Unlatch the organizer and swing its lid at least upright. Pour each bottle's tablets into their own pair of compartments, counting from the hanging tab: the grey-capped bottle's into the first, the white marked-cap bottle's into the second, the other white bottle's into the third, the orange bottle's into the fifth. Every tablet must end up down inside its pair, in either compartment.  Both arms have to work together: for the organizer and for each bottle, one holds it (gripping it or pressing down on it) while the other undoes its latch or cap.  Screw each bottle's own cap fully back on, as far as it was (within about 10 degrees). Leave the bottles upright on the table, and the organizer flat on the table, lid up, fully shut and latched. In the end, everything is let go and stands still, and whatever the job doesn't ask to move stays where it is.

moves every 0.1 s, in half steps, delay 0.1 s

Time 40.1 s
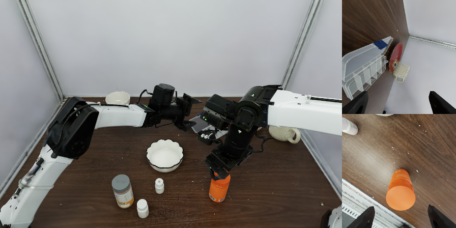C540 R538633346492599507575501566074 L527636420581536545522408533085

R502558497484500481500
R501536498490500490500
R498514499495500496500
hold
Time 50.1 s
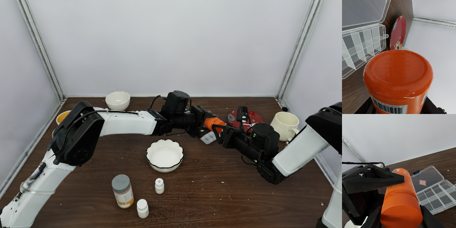C540 R543634397447513584582533546050 L540636405586537536527409531052

R499494502541494438490 L488496519502496497490
R499494502524496468490 L481496526502494497490
R499496502513498482490 L476496532502494497490
R499496502507498490490 L471496539503492500490
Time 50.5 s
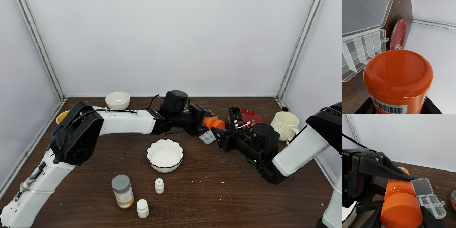C540 R543634397447513584585504552050 L538636407585537537526409531052

R500498503505500494490 L468496543504492498490
L476496532504494498490
R500502503 L487494520504496498490
R500502503 L497494508
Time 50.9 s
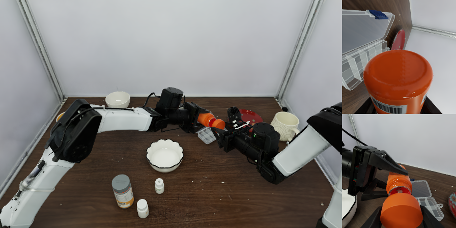C540 R543633397447512584585500553050 L534637412583538540525409533052

L500492503
L500492503
L500492503
L500492503
L500492503
L500492503
L502494501
L502494501
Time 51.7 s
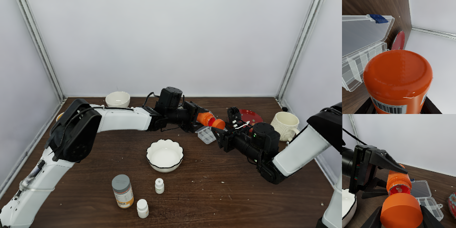C540 R543633397447512584585500553050 L534636413584537541525409532052

hold
hold
R500504500
R500506500
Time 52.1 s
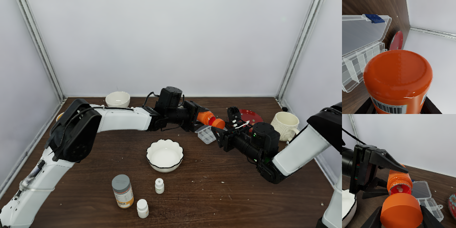C540 R543633397447511584585500553050 L534635413584536541524408532052

R500504500
R513548475469484485490 L476504519507472508490
R527592450441470469490 L455504541515442514490
R548566459446470462490 L442504544518426519490
R562524474462474464490 L445492537522422517490
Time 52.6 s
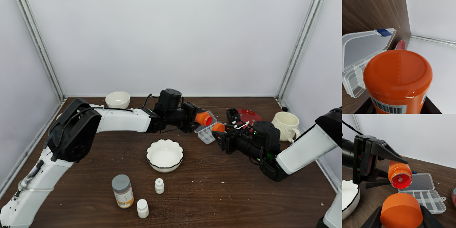C540 R546638395444528578581503558050 L529639417573539556525409532052

R537512480477478473490 L453486527521426516490
R516518479484482481490 L453490523518428513490
R501532476487486488490 L462508521514438511490
R497530478489490492490 L468524519508448509490
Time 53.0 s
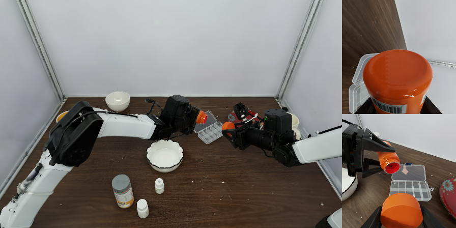C540 R552637394443539572578500562050 L524638418549537579524407529052

R498516486495492494490 L478540516504464508490
R498510489498494496490 L488558513497476508490
R499506492500494497490 L492578507493484510490
R499502494 L496582502490490510490
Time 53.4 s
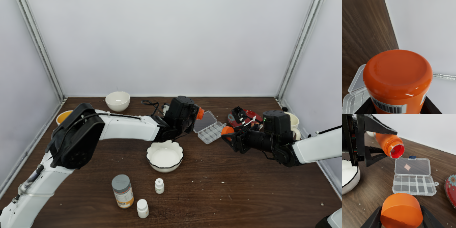C540 R551639393441542569576500565050 L522636420538534586522406527052

L498572499490492507490
L501558498491494506490
L502552497492496504490
R506500499 L502552497492496504490
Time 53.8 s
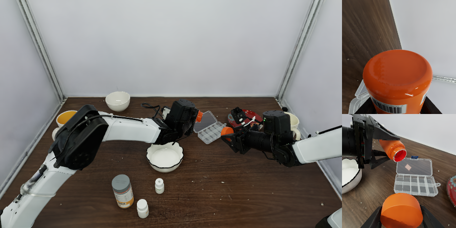C540 R551639393440542568575500566050 L521639421536535586523407528052

R503500500 L502552497492496504490
L502552497492496504490
L502550497492498504490
L501536496494498505490
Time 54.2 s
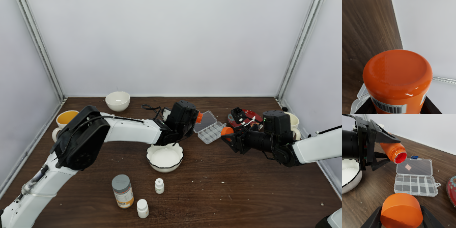C540 R551639393440542568575500566050 L522643421535537586523407530052

L501516496
L500496500
L502488501
R503504500 L499490502
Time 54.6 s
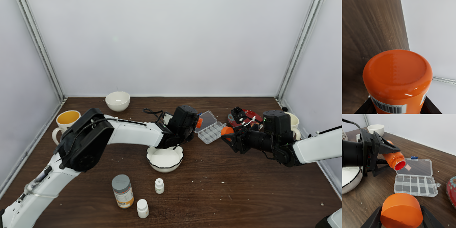C540 R551639393440542568575500566050 L522646420534539586524408532052

L499496502
L499496502
L500496500
L499496502
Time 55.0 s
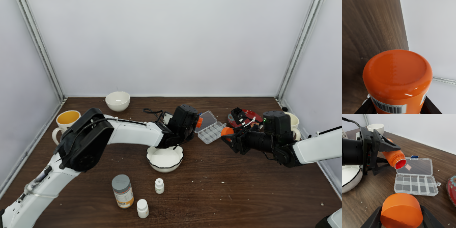C540 R551639392440542568575500566050 L522646420534539586524408532052

L500496500
L499496502
L499496502
L508496496503510510490
L516496492507522520490
L517496490511526528490
L519496492512530534490
L517494490515528534490
L517494490513528532490
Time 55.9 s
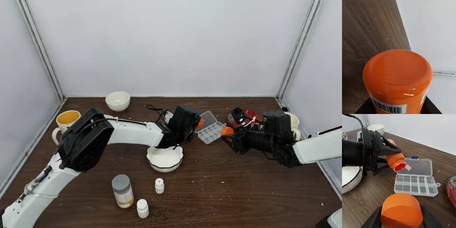C540 R551639392440542569575500566050 L523647419537540584539411525052

L516492492515528531490
L516490492515526531490
L515490494514524525490
L512490494512520521490
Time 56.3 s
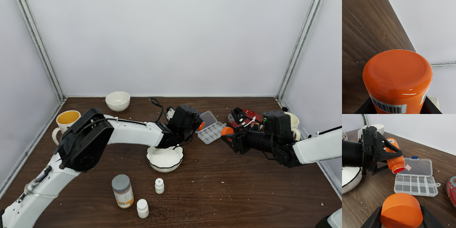C540 R551639392440542569575500566050 L524647419539541583552416516052

L512488494510518517490
L512488494509516514490
L511488496508516513490
L511488496507514510490
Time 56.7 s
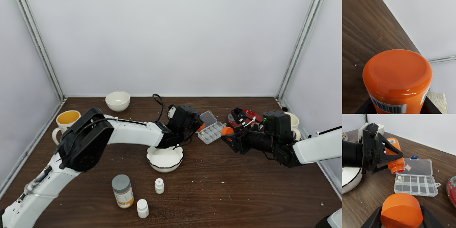C540 R551639392440542569575500566050 L525647418540541582559420511052

L517490490503516502490
L524490485496518495490
L535490476496528495490
L544488471498536499490
